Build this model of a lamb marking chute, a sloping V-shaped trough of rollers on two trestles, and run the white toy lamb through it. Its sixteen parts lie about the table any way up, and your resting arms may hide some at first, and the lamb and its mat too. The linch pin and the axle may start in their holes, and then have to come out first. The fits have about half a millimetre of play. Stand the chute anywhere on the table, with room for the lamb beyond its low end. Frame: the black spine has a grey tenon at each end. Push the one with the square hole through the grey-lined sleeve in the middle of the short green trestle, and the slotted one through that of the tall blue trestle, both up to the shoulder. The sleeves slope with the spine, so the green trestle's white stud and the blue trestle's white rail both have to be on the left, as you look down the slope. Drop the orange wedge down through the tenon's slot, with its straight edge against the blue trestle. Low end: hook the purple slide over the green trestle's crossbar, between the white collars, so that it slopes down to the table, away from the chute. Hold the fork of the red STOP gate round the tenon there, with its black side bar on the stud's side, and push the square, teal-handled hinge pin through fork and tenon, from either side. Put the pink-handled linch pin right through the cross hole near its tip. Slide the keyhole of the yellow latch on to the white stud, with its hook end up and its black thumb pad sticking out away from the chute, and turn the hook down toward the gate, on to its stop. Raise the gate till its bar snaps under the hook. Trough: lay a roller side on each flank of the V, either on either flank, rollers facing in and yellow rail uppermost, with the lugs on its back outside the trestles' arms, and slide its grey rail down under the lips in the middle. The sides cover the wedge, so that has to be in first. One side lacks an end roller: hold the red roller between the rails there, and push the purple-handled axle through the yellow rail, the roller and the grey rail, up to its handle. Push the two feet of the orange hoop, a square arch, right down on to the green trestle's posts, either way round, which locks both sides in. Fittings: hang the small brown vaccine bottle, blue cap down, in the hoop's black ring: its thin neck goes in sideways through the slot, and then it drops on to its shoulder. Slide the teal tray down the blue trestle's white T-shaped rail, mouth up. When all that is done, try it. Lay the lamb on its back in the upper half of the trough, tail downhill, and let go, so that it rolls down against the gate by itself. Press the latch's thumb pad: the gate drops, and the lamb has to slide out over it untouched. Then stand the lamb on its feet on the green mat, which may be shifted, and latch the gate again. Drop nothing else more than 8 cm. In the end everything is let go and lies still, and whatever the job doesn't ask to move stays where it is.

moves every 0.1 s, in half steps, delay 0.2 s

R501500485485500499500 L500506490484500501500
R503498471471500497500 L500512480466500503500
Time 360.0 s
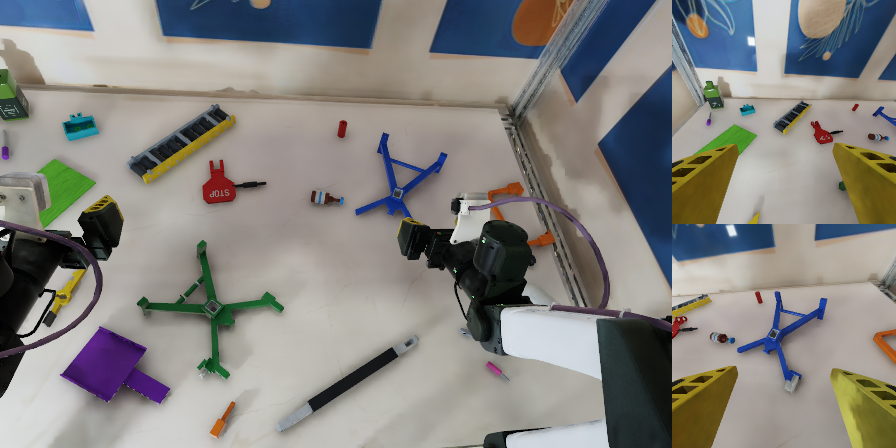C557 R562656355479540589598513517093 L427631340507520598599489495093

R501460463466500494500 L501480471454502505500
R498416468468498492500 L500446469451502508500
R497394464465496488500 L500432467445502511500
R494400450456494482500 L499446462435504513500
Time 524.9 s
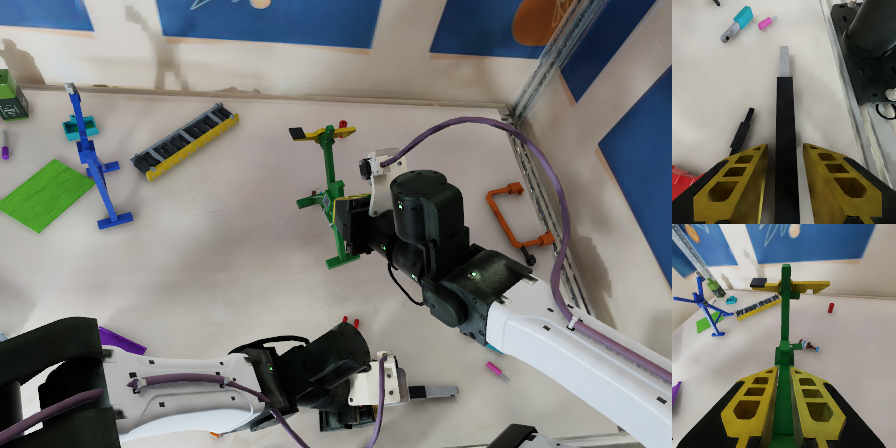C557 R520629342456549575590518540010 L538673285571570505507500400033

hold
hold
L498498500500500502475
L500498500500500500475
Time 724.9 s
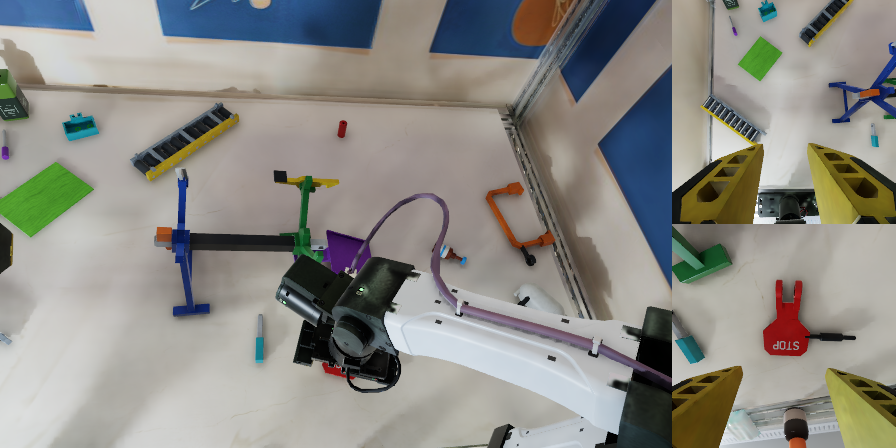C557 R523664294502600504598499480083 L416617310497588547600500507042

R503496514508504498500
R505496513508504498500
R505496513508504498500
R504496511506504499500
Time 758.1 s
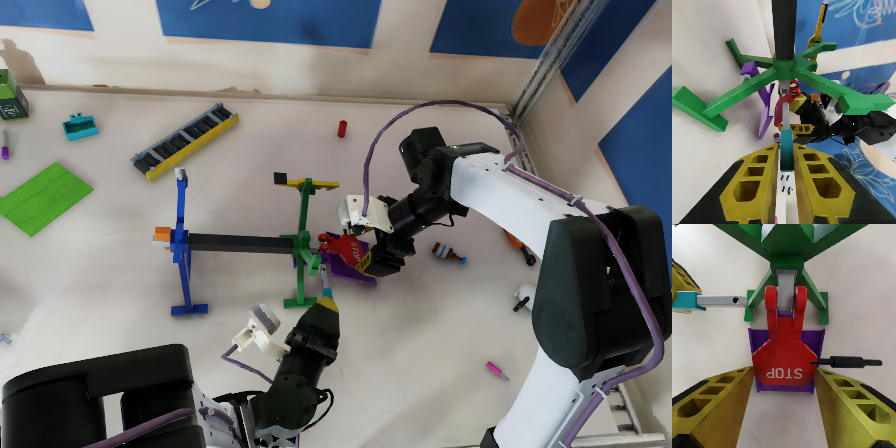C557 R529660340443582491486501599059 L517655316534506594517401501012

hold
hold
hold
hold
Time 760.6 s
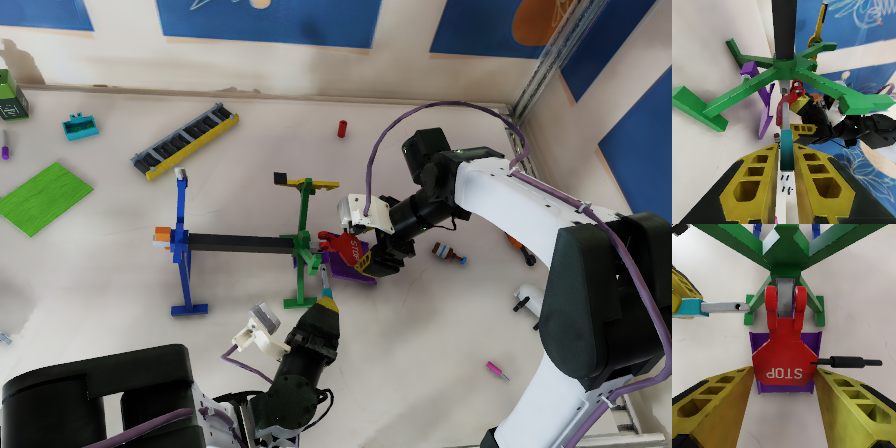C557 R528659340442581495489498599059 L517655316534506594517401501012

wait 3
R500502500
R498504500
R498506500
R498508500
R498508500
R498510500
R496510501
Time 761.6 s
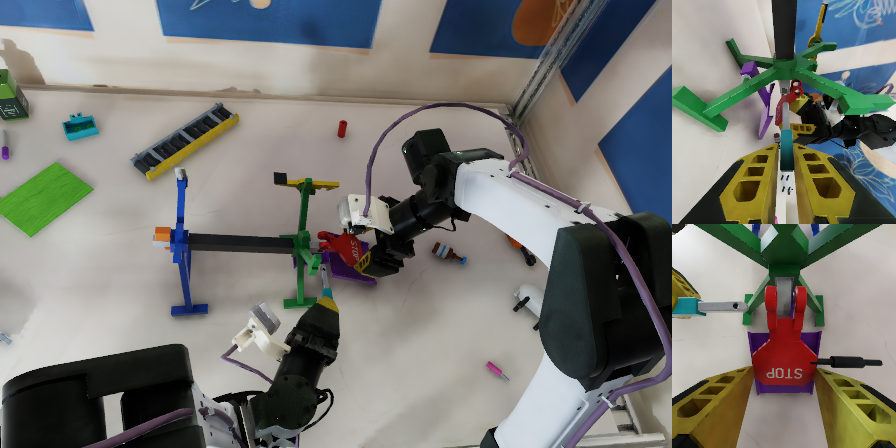C557 R528660340442581495489498599059 L517655316534506594517401501012

R496510501
R496510501
R498510498
R498510498
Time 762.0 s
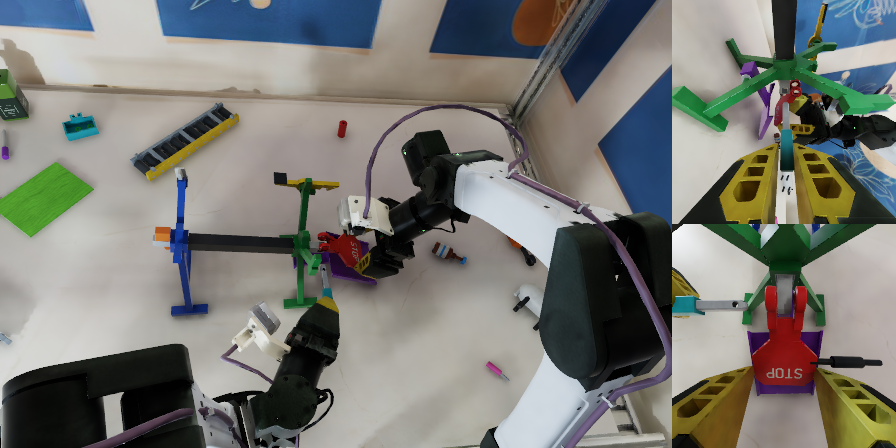C557 R528660340442581495489498599059 L517655316534506594517401501012

R500510498
R498508500
R498506500
R498506500
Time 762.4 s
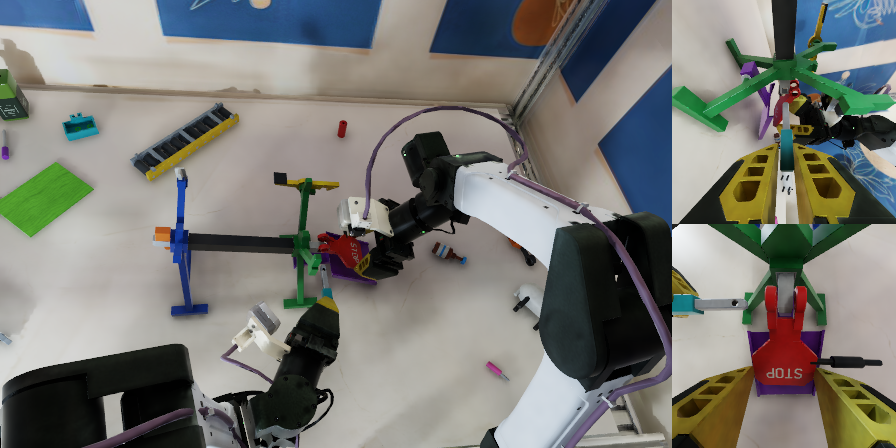C557 R528661339442581495489498599059 L517655316534506594517401501012

R498506500
R498506500
R500506500
R500506500
R500504500
R500504500
R500504500
R500506500
R498506500
R496506503502500498490
R496510503
R494512503
R496516501
R496518501
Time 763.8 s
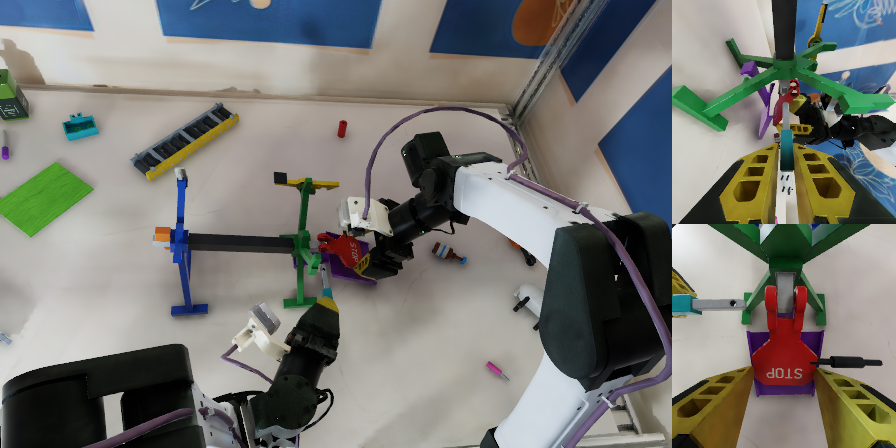C557 R528661340442581495489498599059 L517655316534506594517401501012

R498522500
R498522498
R498520498
R497518496498498498490
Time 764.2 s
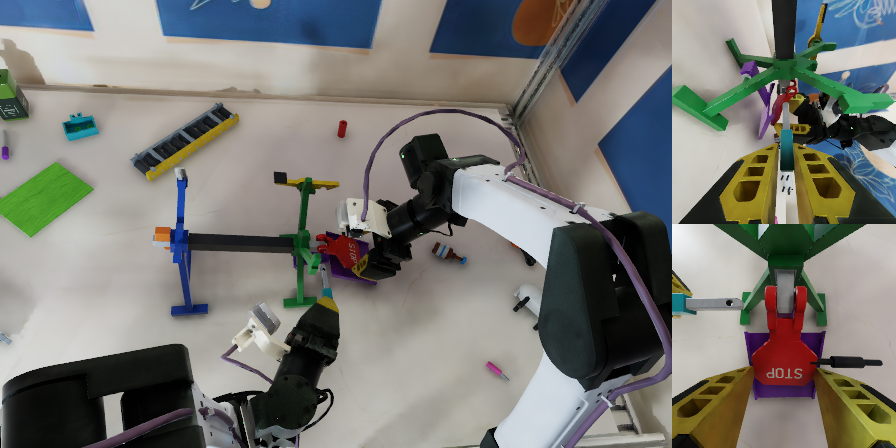C557 R528662340441581496490498599059 L517655316534506594517401501012

R499514496
R499512496
R499510496
R499508496
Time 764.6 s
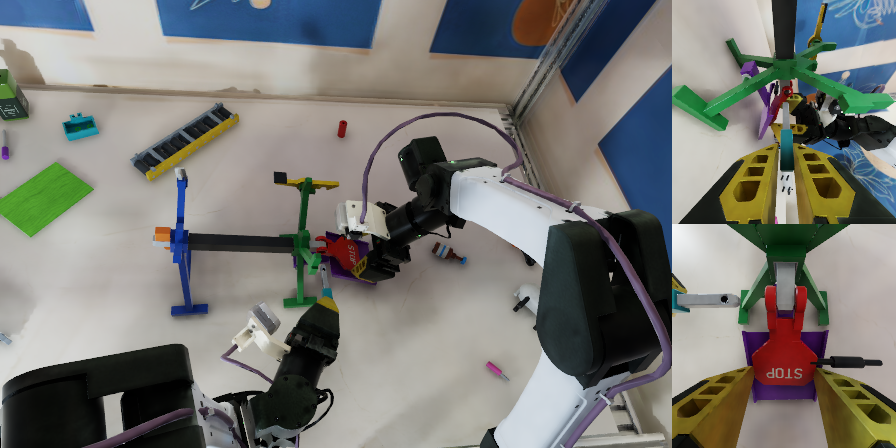C557 R528664340442581496490498599059 L517655316534506594517401501012

R499508496
R499506496
R500504498
hold
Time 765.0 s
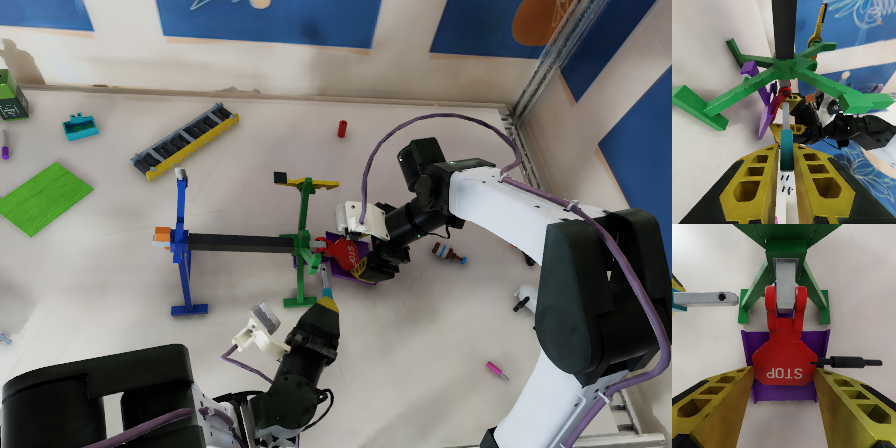C557 R528664340442581495490499599059 L517655316534506594517401501012

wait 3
L499500506500502500490
L500500512500506500490
L500500512500506500490
L498500511
L498500509
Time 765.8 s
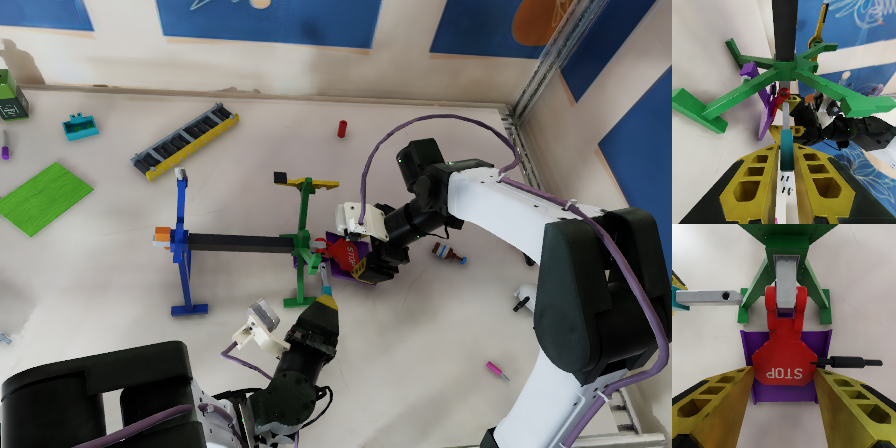C557 R528665340442581495489499599059 L516655318534507594517401501012

L496500511
L494500509
L496498503
hold
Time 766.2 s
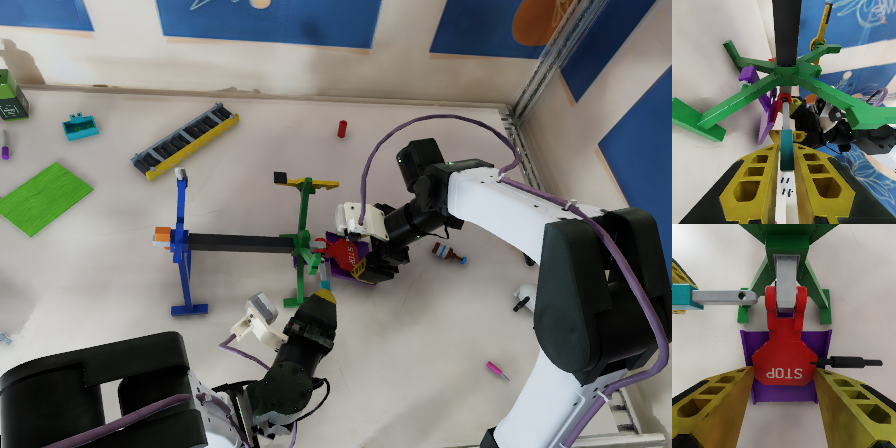C557 R528665340442581495489498599059 L516655320535507593517401501012

L499498496
hold
L499498496
hold
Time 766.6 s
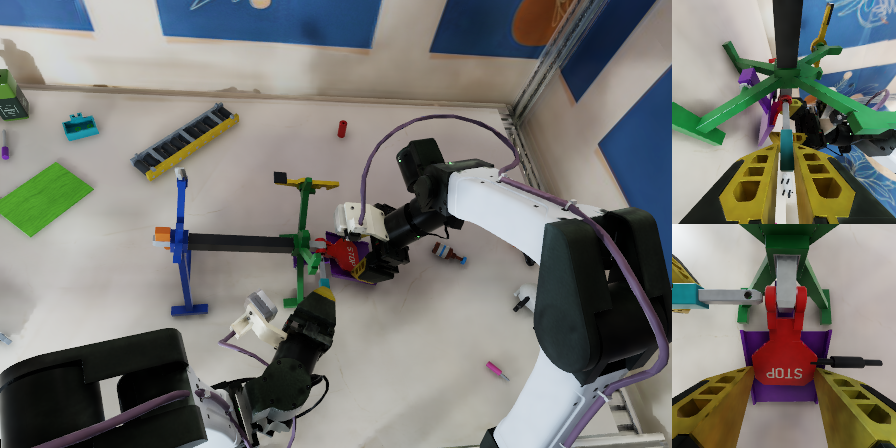C557 R528665340442581495489498599059 L516655320535507593517401501012

L497498496
L498498498
L500496498
L500496500
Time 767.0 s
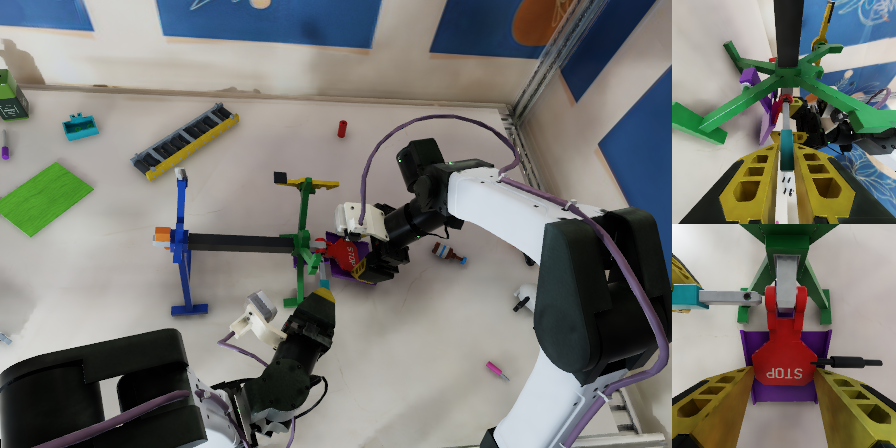C557 R528665340442581495489498599059 L516656320536507593518402501012

hold
hold
hold
hold
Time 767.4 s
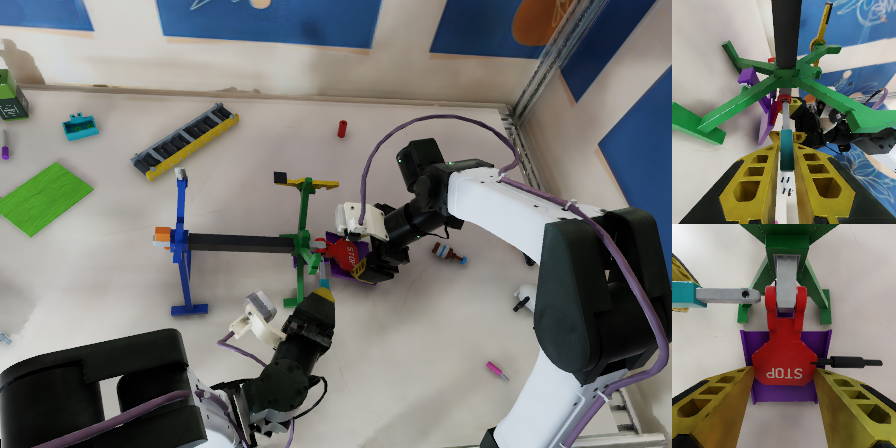C557 R528665340442581495489498599059 L516655320536507593517401500012

L504498497
L505498495
L506498497
hold
L504498499
L504498499
L504498499
L504498499
L504498499
L506498499
L504498499
L504498499
L504498499
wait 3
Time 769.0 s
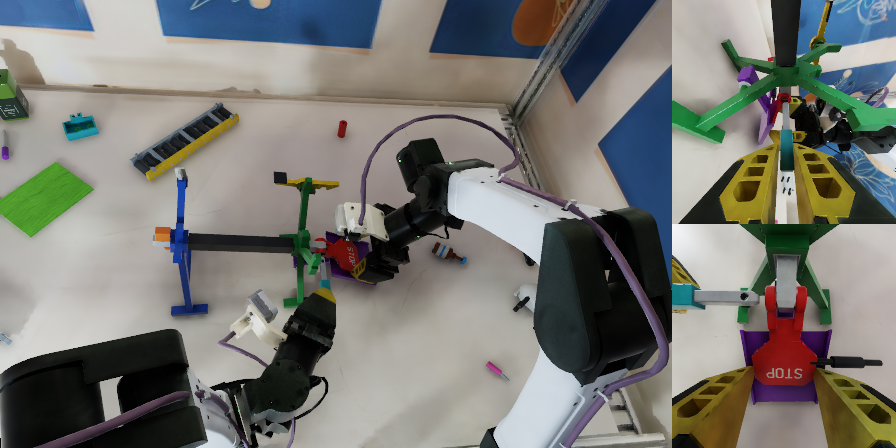C557 R528665340442581495489498599059 L516655319536507593517402500012

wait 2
L497500505
L494502509500498502490
L494502509
L494500511
L496500511
L496500511
L494500513
L495500515
L495500515
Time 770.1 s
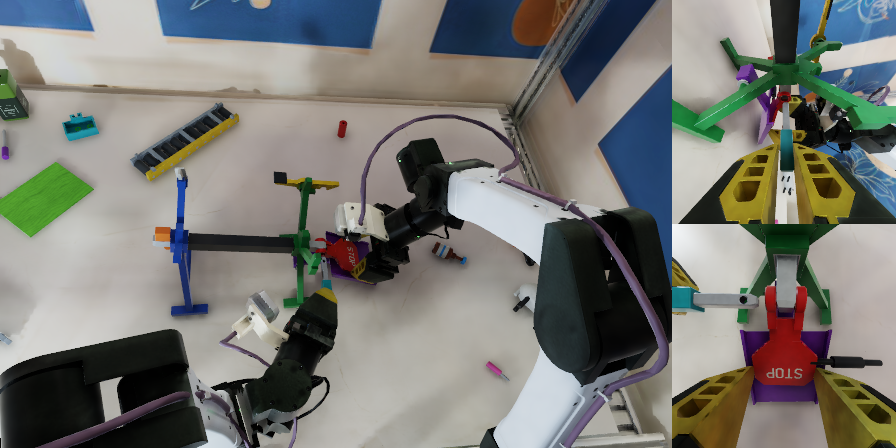C557 R528665340442581495489498599059 L517655320536507593518402501012

L495500517
L495502517
L495502517
L495502517
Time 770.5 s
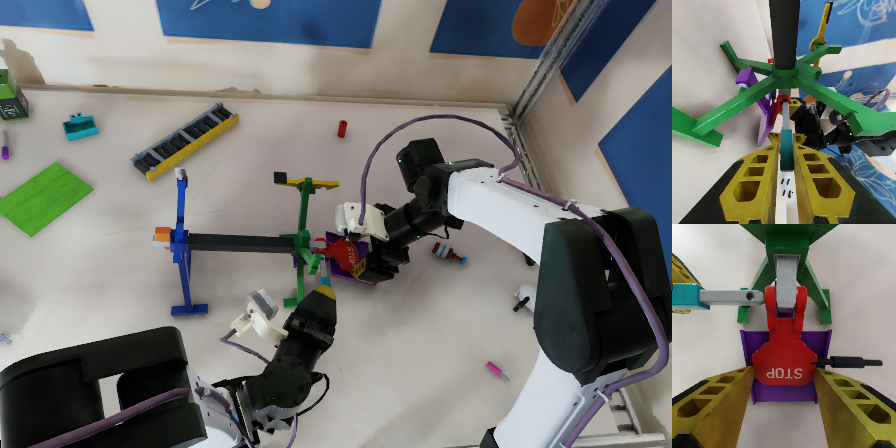C557 R528665340442581495489498599059 L516655321535507593517402501012

L495502517
L495500515
L494500513
L496500511
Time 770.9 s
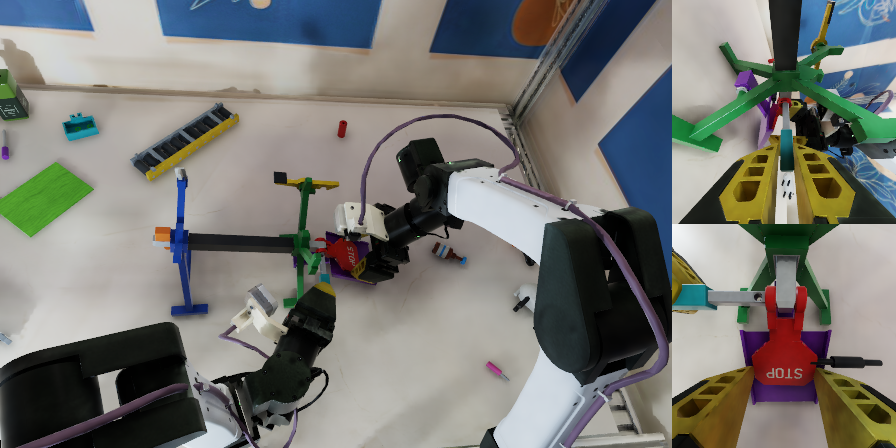C557 R528665340442581495489498599059 L516655322536507593518402501012

L496500511
L496500511
L496500509
L497500505
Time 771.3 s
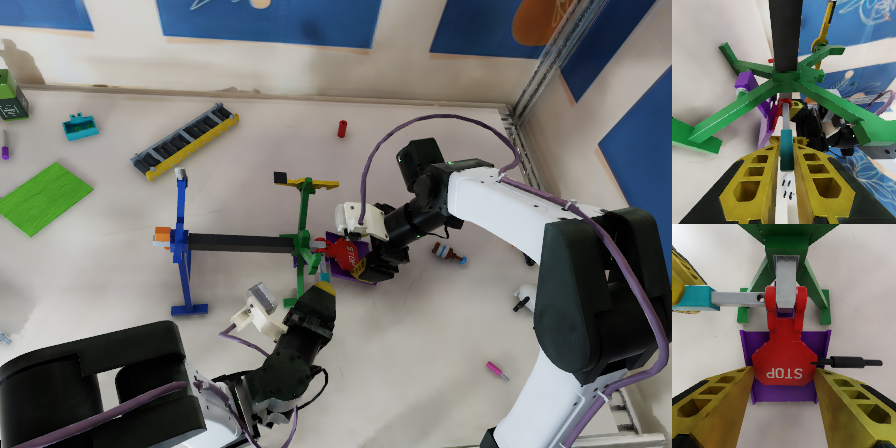C557 R528665340442581495489498599059 L516655323536507593518402501012

hold
hold
hold
L500498502
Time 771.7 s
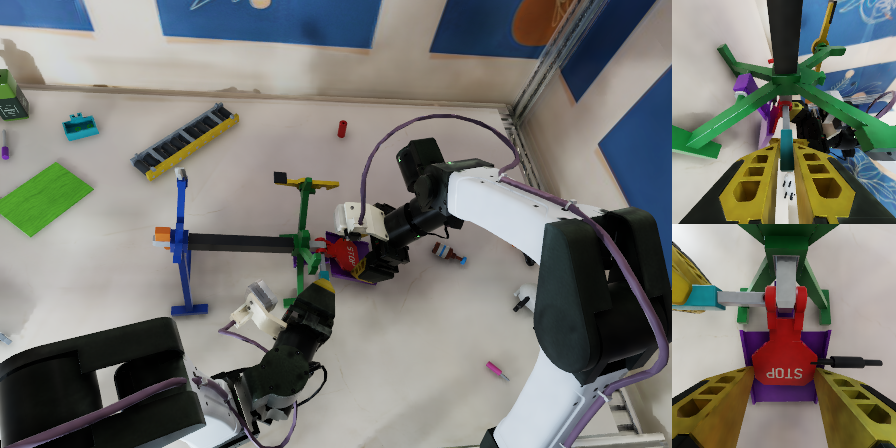C557 R528665340442581495489498599059 L516655323536508593519402501012

L501496504499500496490
L500496508
L500498512500500498490
L499498515
L499498516
L499500516
L499500516
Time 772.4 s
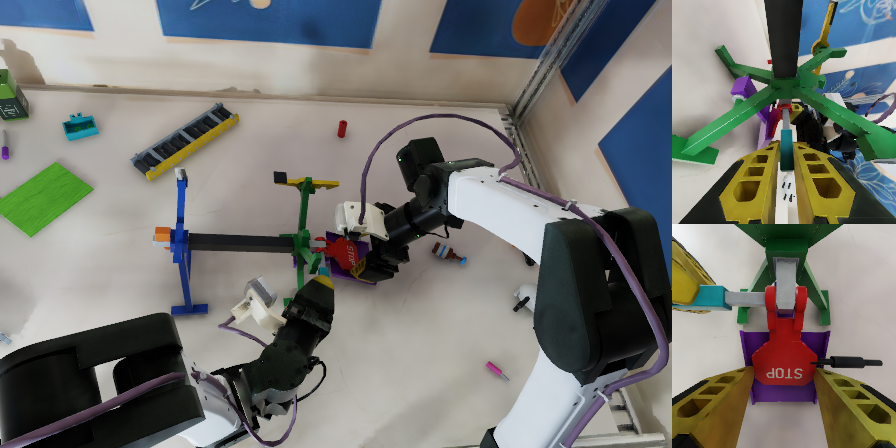C557 R527664340442581495489498599059 L515655326537508593518402501012

L500500512
L500500508
L501500504
hold
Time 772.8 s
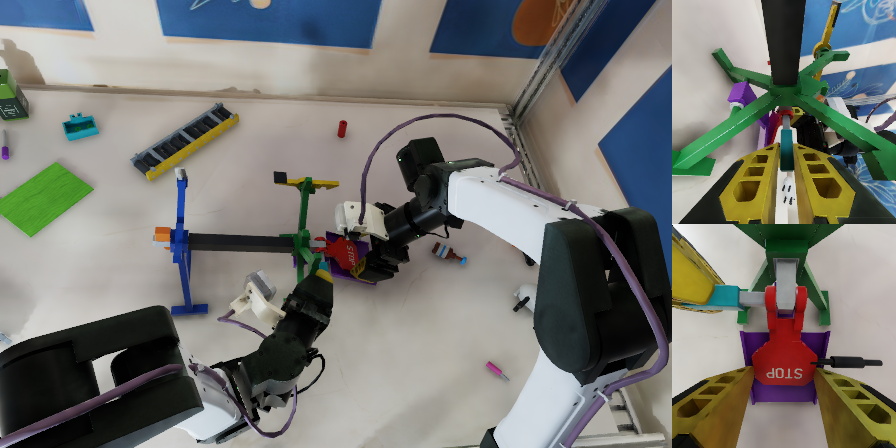C557 R527664340442581495489498599059 L515655327537508593518402501012

hold
hold
hold
hold
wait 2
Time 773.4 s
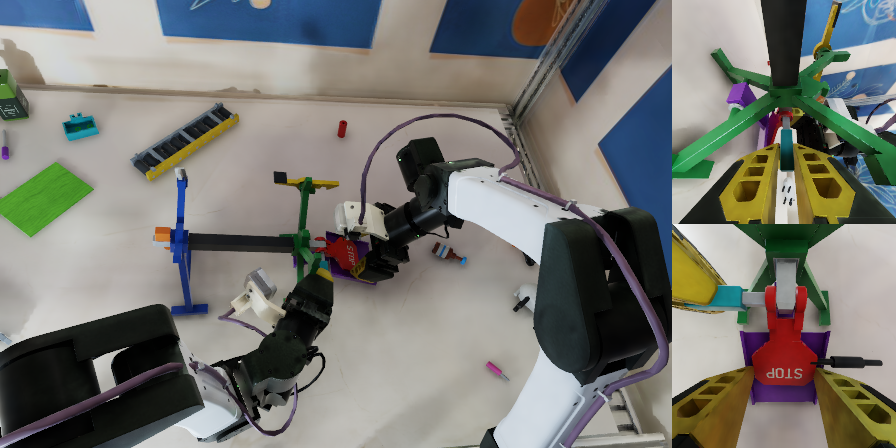C557 R527664340442581495489498599059 L515655327537508593518402501012

L500498502
L501496506502502498490
L500496510
L500496512
L500496512
L500496510
L500498510
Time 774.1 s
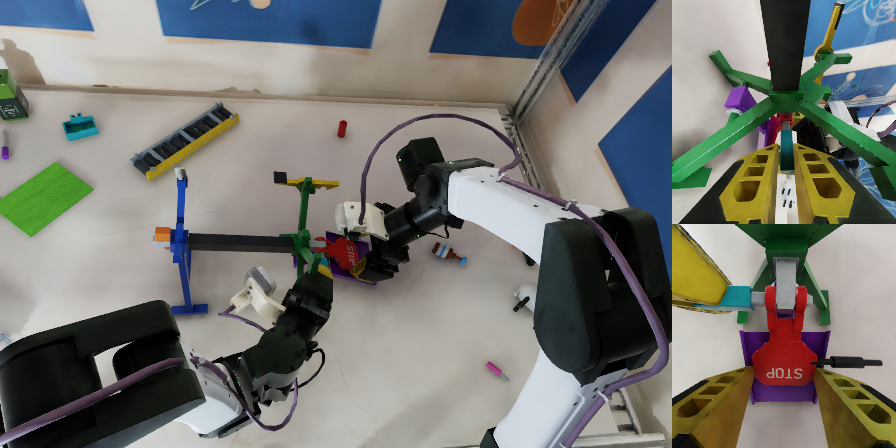C557 R528664340442581495489498599059 L515655329537507593518402501012

L500500508
L500498508
L499498506500500500490
L499498504
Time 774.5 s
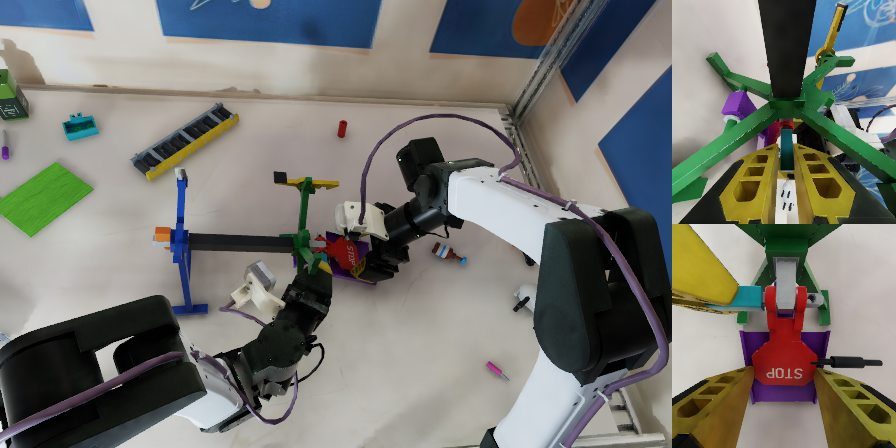C557 R528664340442581495489498599059 L515655331537507593517402501012

hold
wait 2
R500502498500500498514
R500502498500500498512
R500502498500500500508
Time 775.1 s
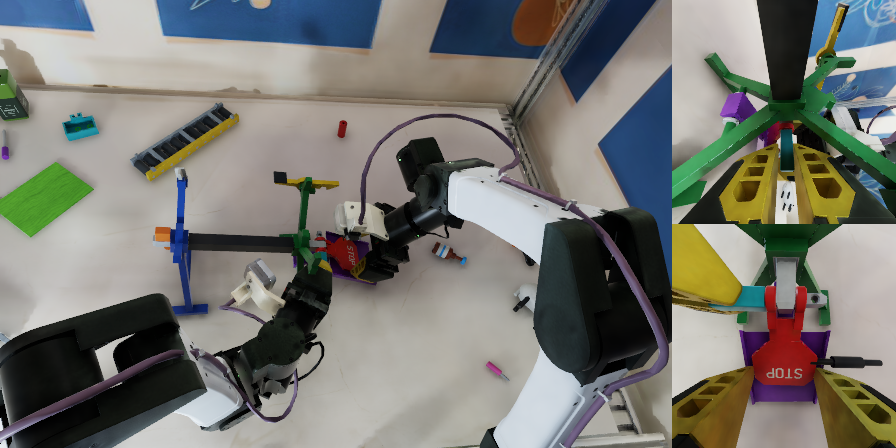C557 R528664340442581495489498599062 L515655331537507593517402501012

hold
hold
hold
hold
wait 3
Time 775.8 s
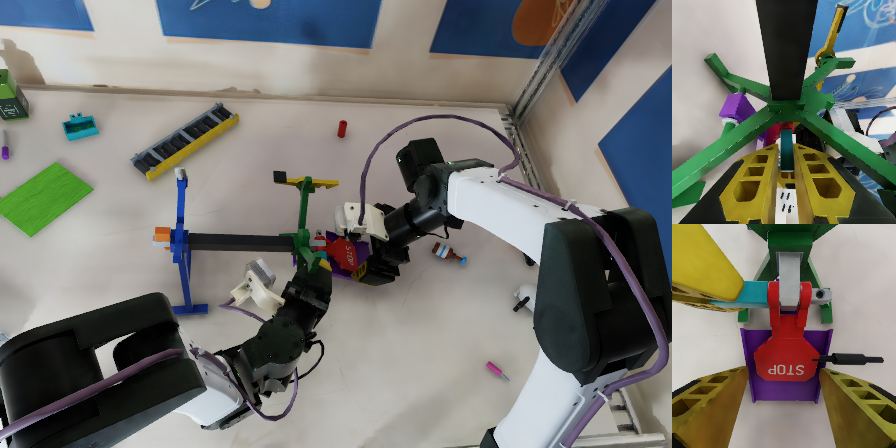C557 R528665340443582495489498599070 L515655332536507593517401501012

hold
hold
hold
hold
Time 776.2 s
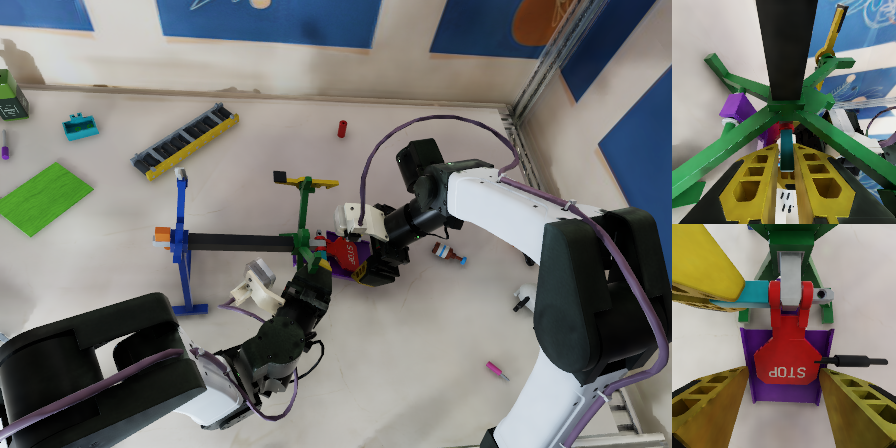C557 R528665340442582495489498599070 L515655332536507593517402501012

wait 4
R521490492495504493500
R542484486491508487500
R564482475489518474500
R583480464485526462500
R595476455485532452500
R598476450484538448500
R599482444483538446500
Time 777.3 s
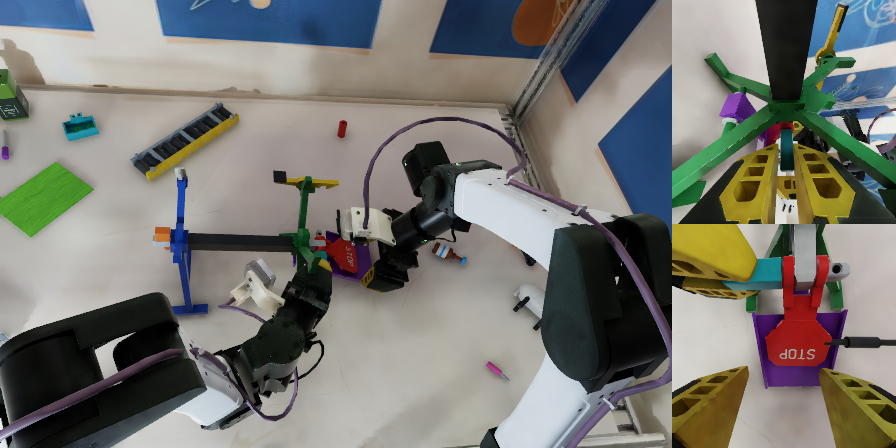C557 R534664336451587495495504600070 L515655332536507593517402501012

R598486440483540444500
R598488440483540444500
R596488441483540444500
R598486440483538444500
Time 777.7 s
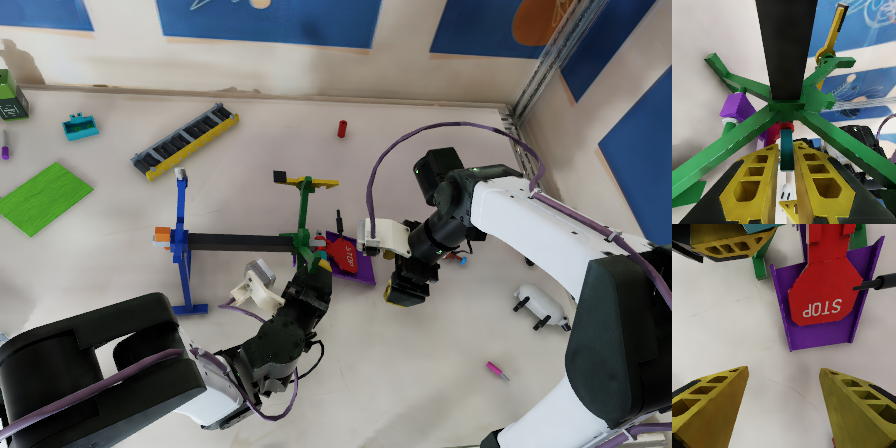C557 R545663328471595494512509599070 L515655332536507593517402501012

R598486440483538444500
R598484438485538442500
R598482436485538442500
R600480436485538442500
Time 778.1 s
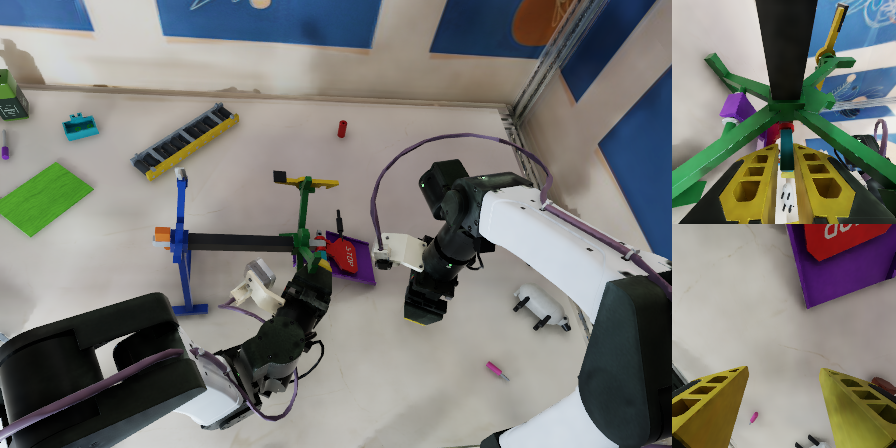C557 R556664320491599490530512595070 L515655332536507593517402501012

R600478436487538441500
R598478436487534441500
R596478439487534443500
R575474455490524457500
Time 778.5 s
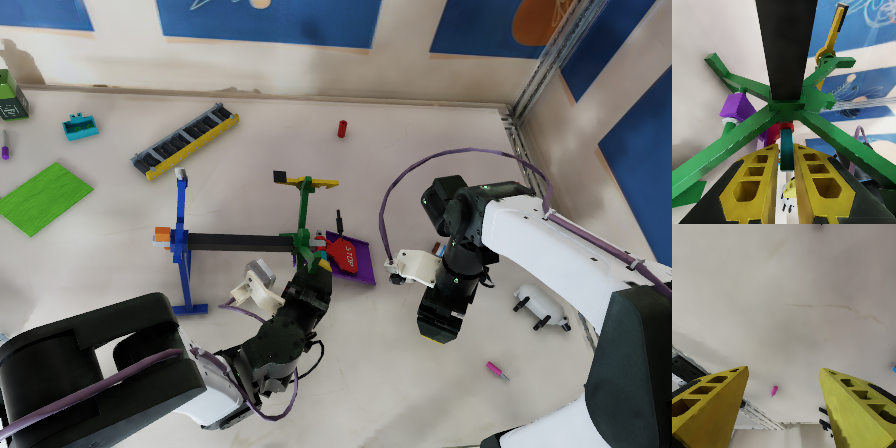C557 R567664311513597481549510587070 L515655332536507593517402501012

R569476458490522461500
R568478460491520463500
R567480457488520461500
R556478465492514467500
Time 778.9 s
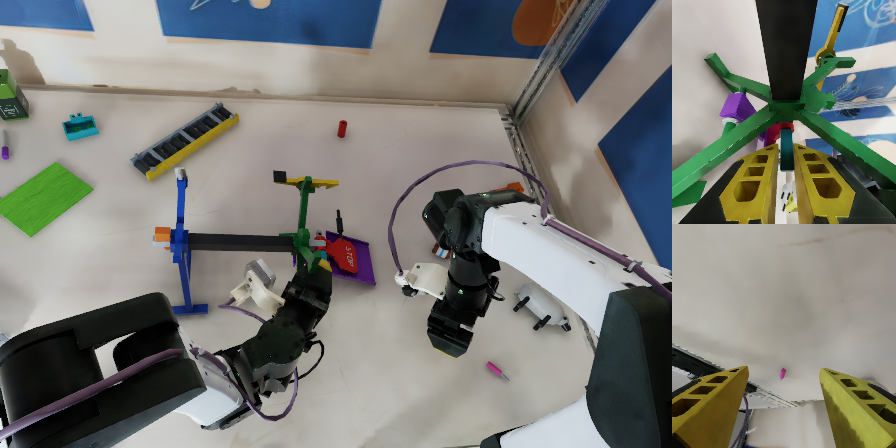C557 R572665307522595477556507582070 L515655332536507593518402501012

R551480468492512471500
R549482470491510475500
R547484471492510477500
R546484473492508477500
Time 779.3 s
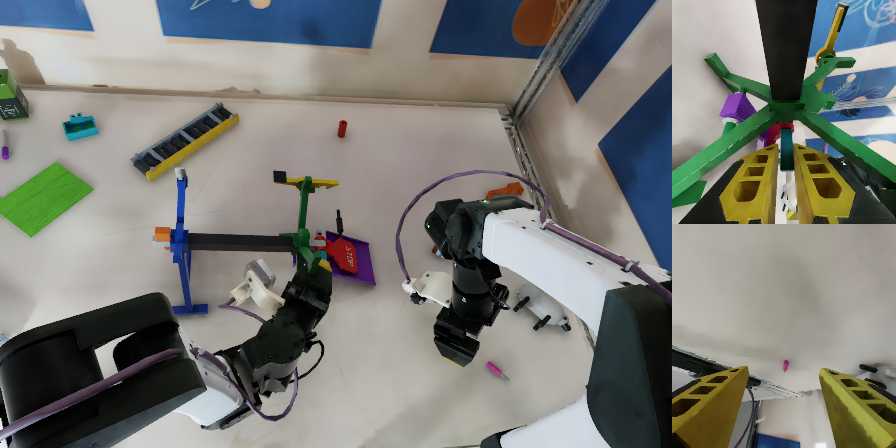C557 R576666304528592473561504579070 L515655332536507593518402501012

R542484474492508477500
R542484476492508477500
R540484476492508479500
R537484481494506481500
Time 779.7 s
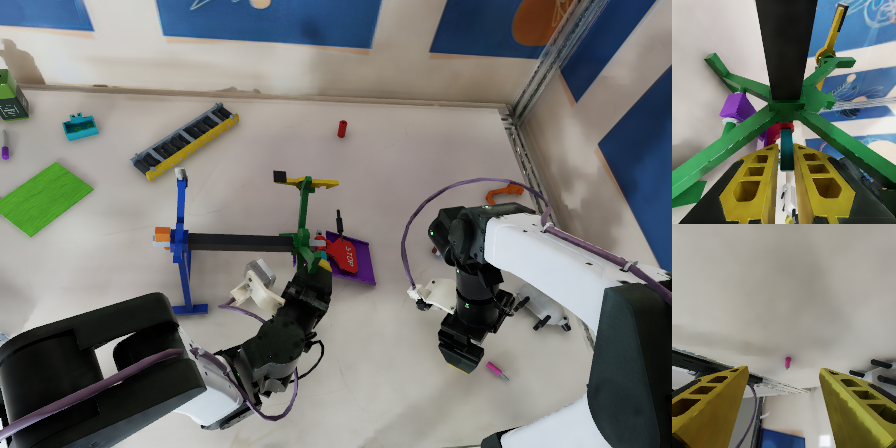C557 R578666302531591471564503577070 L515655332536507593518402501012

R533482483494504481500
R530480488495502483500
R529480490495502485500
R529480490495502485500
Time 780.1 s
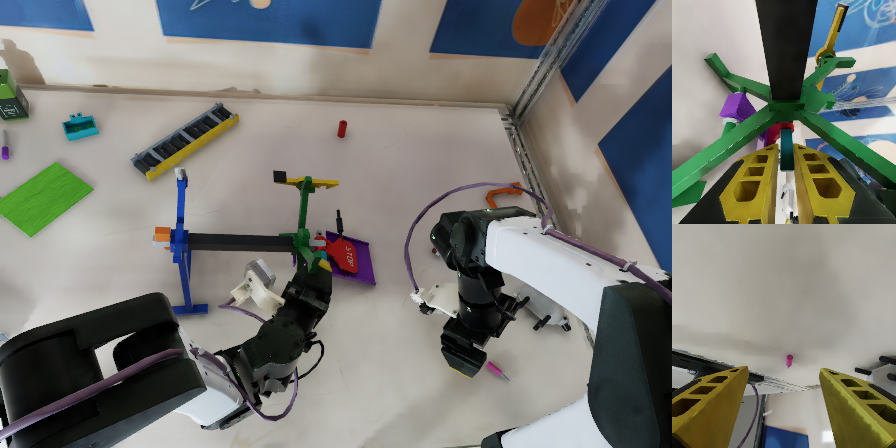C557 R580667301532590469565503576070 L515655332536507593518402501012

R528480488495502485500
R524482489495502487500
R517484491496500491500
R509488494497500494500
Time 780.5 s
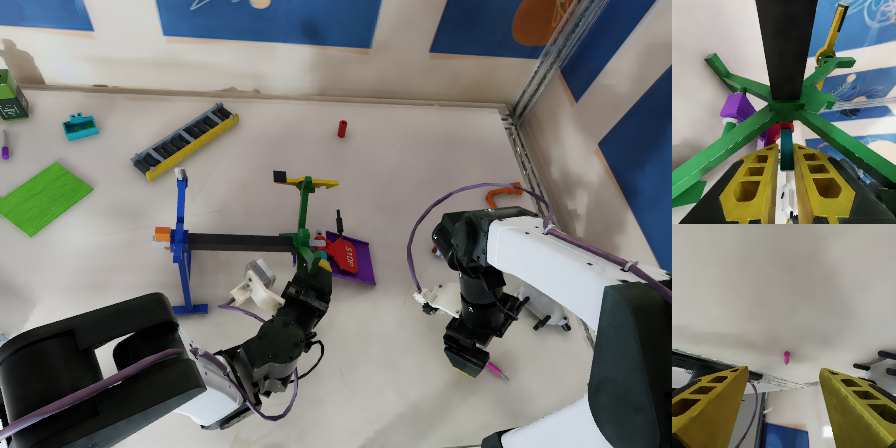C557 R582666300536588468566501575070 L515655332536507593518402501012

R504492497
R500494502
R499496504
R497498507
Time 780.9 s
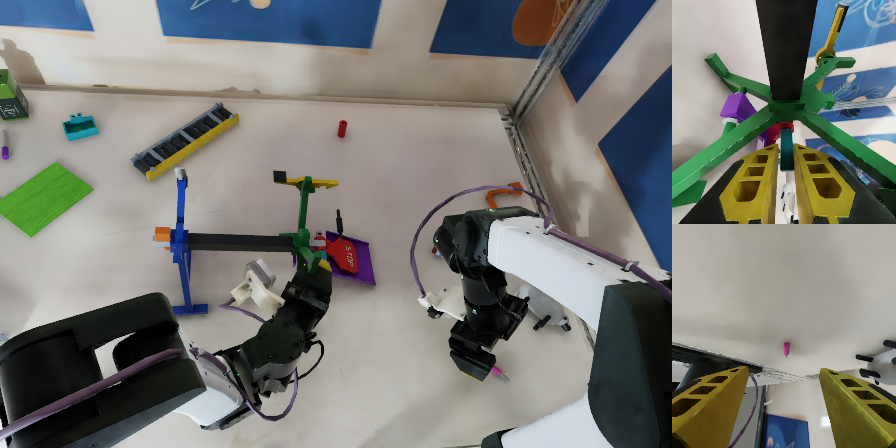C557 R583665299538586466566501576070 L515655332536507593518402501012

R497498507
R497498507
R497498505
R498500502
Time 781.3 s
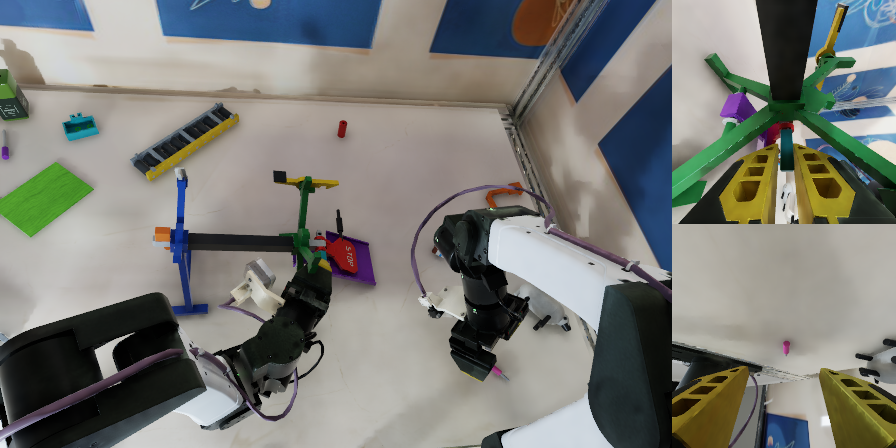C557 R583664299538586466566501575070 L515655332536507593518402501012

R498500502
hold
hold
R504516499502500502463
R510530498504498501463
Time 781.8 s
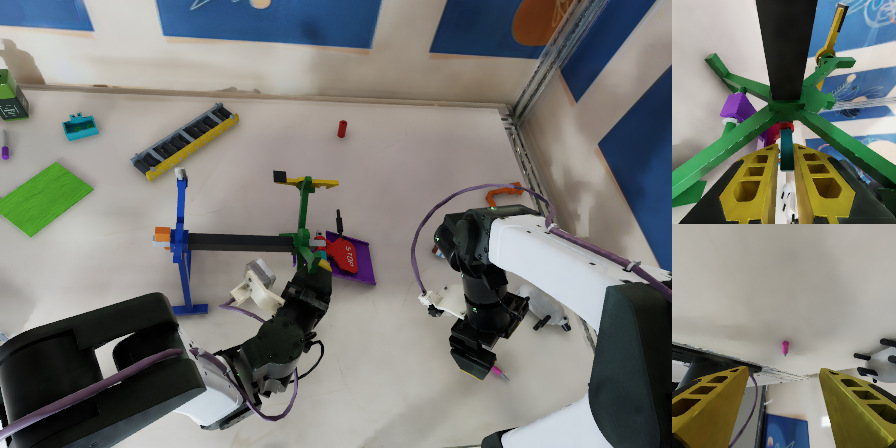C557 R583664299538586467566500575070 L515655332536507593518402501012

R512540498504498501481
R510538498
R509536502504494501500
R509534502504494501500
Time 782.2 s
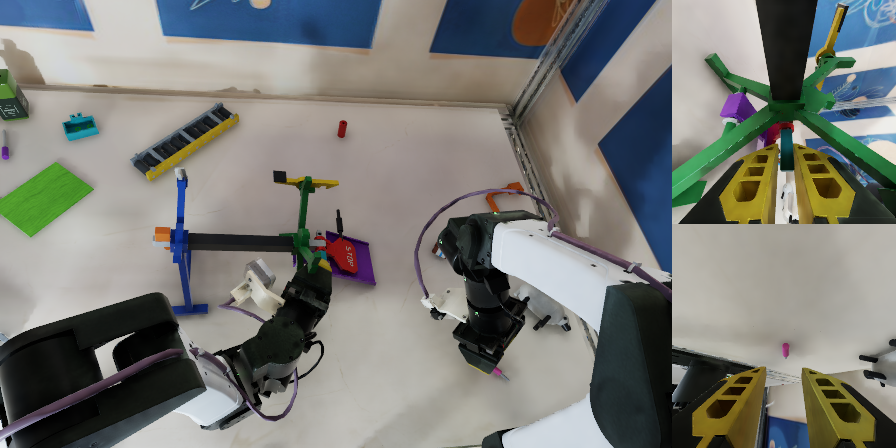C557 R585667298537587466567500574034 L515655332536507593518402501012

R508530500502494500500
R508528498502494500500
R510528498500494500500
R509528494498494498500
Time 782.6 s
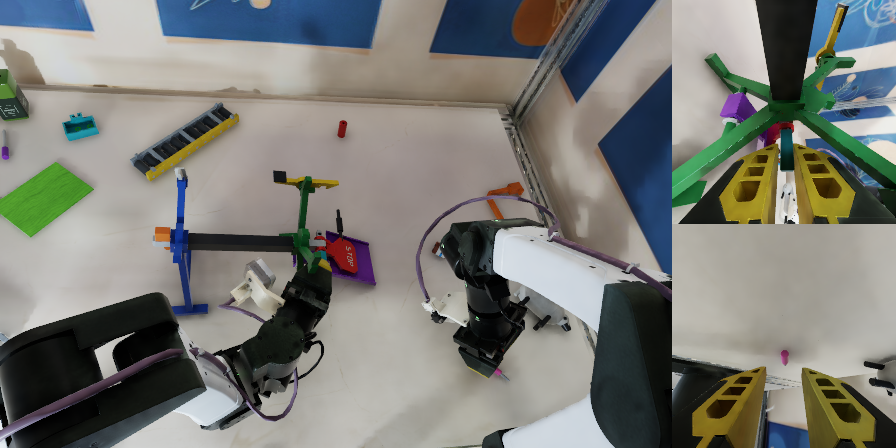C557 R585669298536587468567499574034 L515655332536507593518402501012

R509528492498494498500
R508528490498494498500
R508526490496494499500
R507522495498494500500
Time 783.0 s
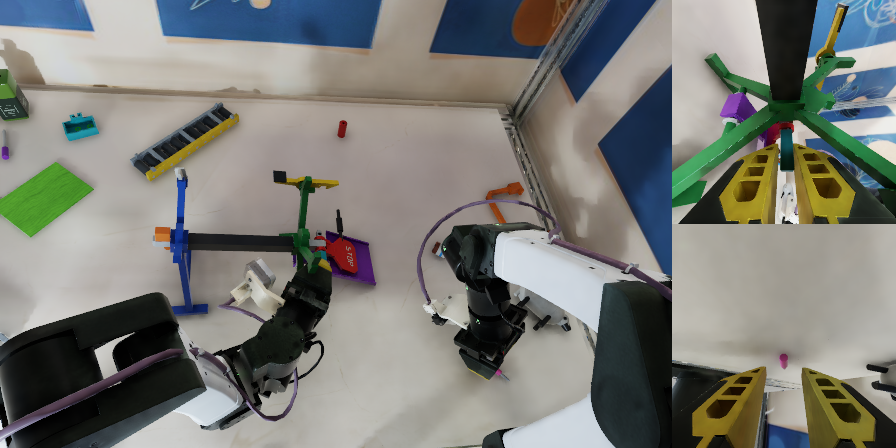C557 R586671297537587467568499574034 L515655332536507593518402501012

R506520499498494500500
R504518497498494498500
R504518497498494498500
R504518497498494498500
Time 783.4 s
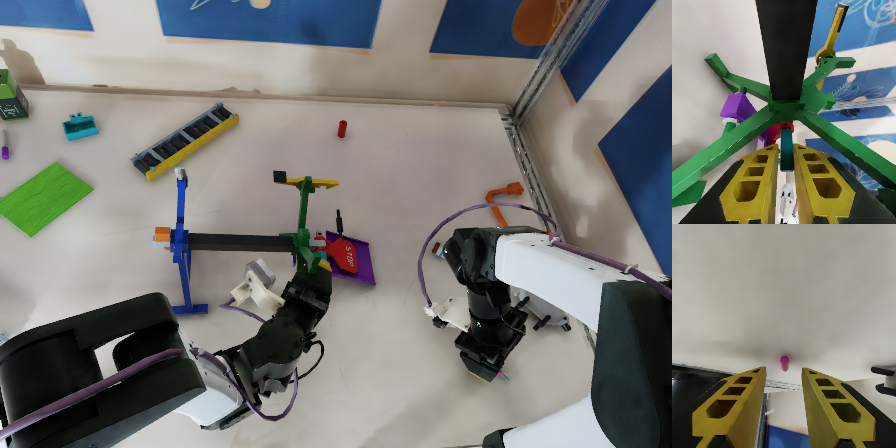C557 R586671297536587467568499574034 L515655332536507593518402501012

R504516497498494498500
R502512498
R500506500
hold
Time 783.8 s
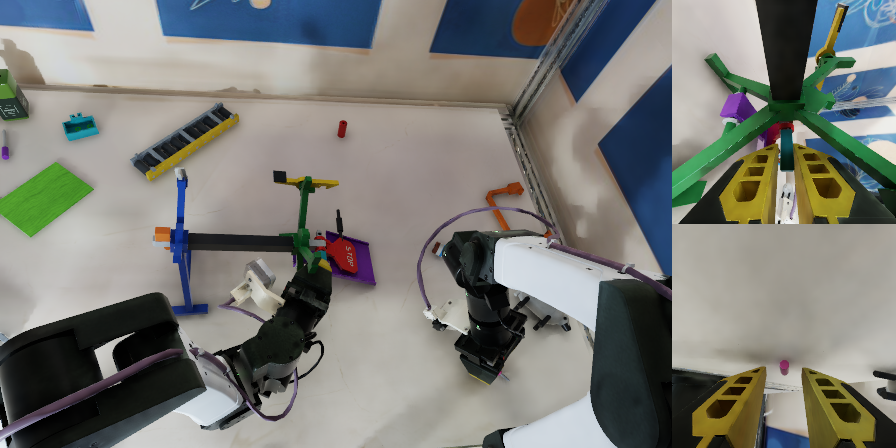C557 R587673296537587468566499575034 L515655332536507593518402501012

hold
hold
R500500498498500500466
R500500498498500500466
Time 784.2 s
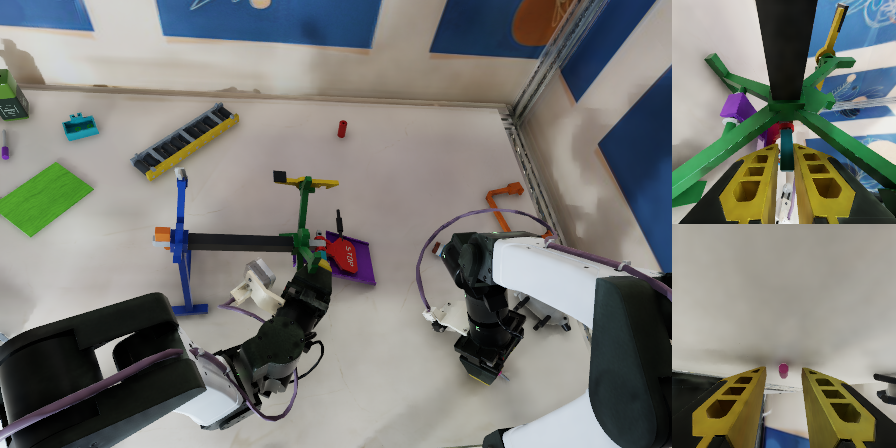C557 R587673296538587468566499575034 L515655332536507593518402501012

R500500500500500500488
R500500500500500500493
R500500500500500500493
R500500500500500500493
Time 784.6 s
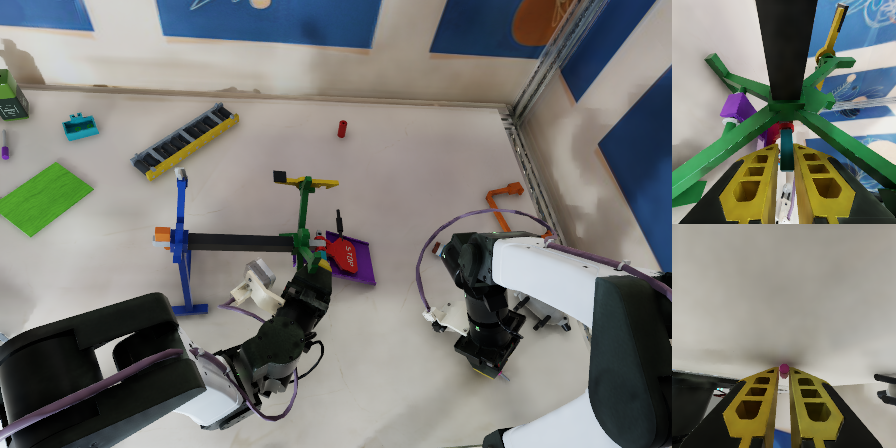C557 R587673296538587467566500575008 L515655332536507593518402501012

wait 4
R497474486492502502493
R494450471486502503493
R486414478488502511493
R476386492495504517493
R466388504503504524493
R464402501501504526493
R450416504501500536493
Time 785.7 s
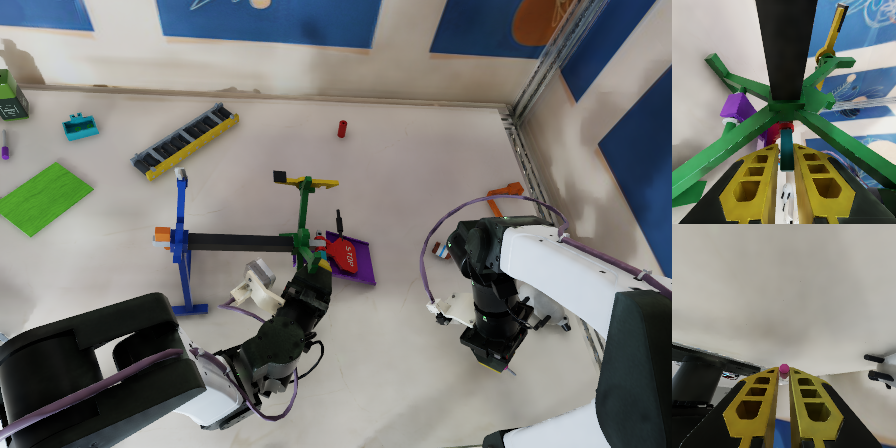C557 R585662299535588469566501575008 L515655332536507593518402501012

R436418518505498546493
R427426534514494552493
R424438541518492553493
R439456524514494542493
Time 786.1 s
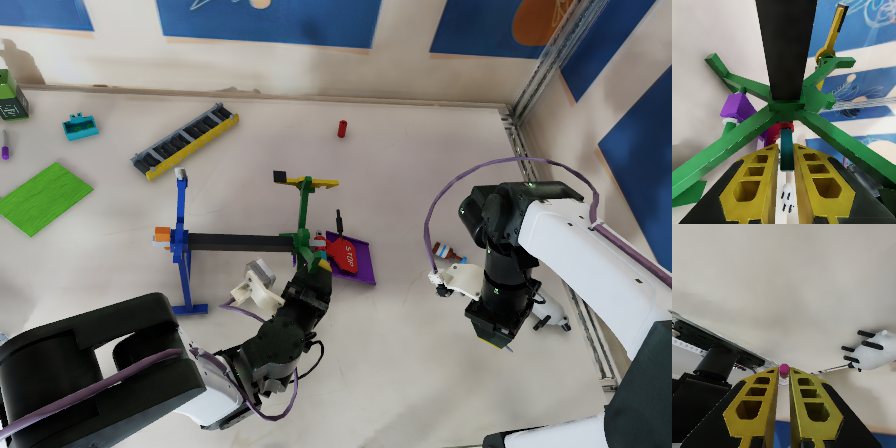C557 R579652305520594474563508577008 L515655332536507593518402501012

R437462531517494546493
R431462542520492549493
R442464540520494541493
R439468553525494546493
